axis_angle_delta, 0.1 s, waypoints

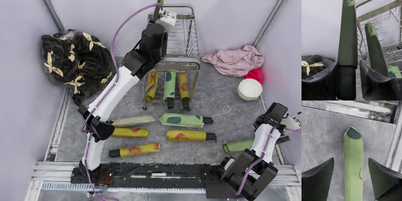R 154 -508 98, 10 -62 -78, -99 -16 1, 63. L 482 13 435, 99 -9 -12, -13 -91 -39, 35. Camera -158 12 962, 51 2 -86, 0 -100 -2

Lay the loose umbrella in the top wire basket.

right position: 0.0 0.0 0.0; rotation: -0.29 0.02 -0.96 0.4; gripper: 6.3
left position: -0.9 -0.5 -2.2; rotation: -0.68 0.68 0.27 6.9; gripper: 3.0
